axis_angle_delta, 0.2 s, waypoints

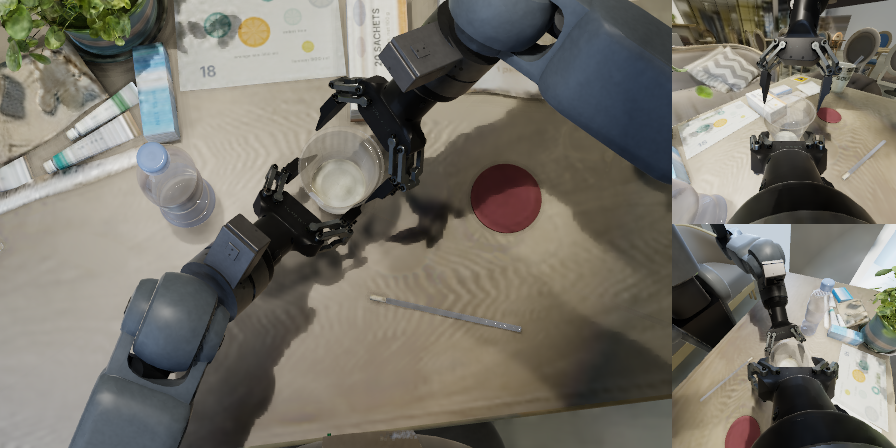R 401 -4 133, -28 50 -82, 87 49 0, 97. L 403 1 61, 58 -58 -57, -71 -71 0, 76. Camera 157 20 1107, 18 -1 -98, -7 -100 0

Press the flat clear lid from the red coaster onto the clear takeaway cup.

right position: 0.1 0.4 -0.5; rotation: -0.75 -0.66 -0.07 0.1; gripper: 9.3
left position: 0.0 0.0 0.0; gripper: 7.3
